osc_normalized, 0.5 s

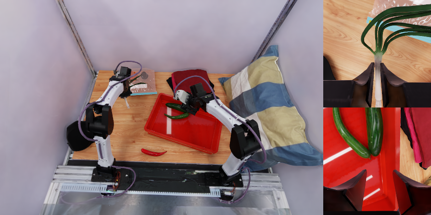R 390 -136 123, 45 30 -84, 87 -36 34, 51. L 460 281 115, 45 25 -86, 39 -92 -6, 12. Camera -166 32 995, 53 1 -85, 3 -100 1

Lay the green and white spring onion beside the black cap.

[0.105, 0.207, -0.046, 0.001, -0.007, 0.064, -0.16, 0.151, 0.306, -0.018, -0.001, -0.003, 0.094, 1.00]
